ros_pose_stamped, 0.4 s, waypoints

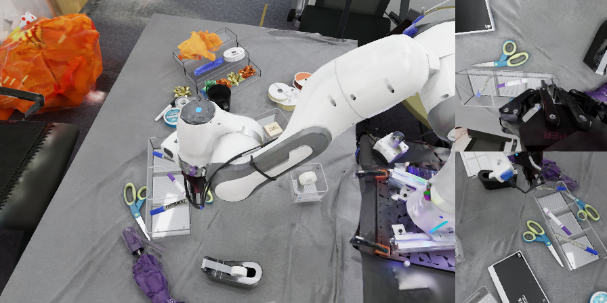R 651 136 143, 7 2 -100, -32 95 0, 13. Camera 472 571 1019, 12 -56 -82, -98 -21 0
pose: {position: {x: 0.6513, y: 0.1363, z: 0.1431}, orientation: {x: -0.160, y: 0.986, z: 0.005, w: 0.038}}
gripper: {position: 0.0130}

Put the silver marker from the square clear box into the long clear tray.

pose: {position: {x: 0.6541, y: 0.1345, z: 0.1281}, orientation: {x: -0.154, y: 0.987, z: 0.004, w: 0.035}}
gripper: {position: 0.0000}
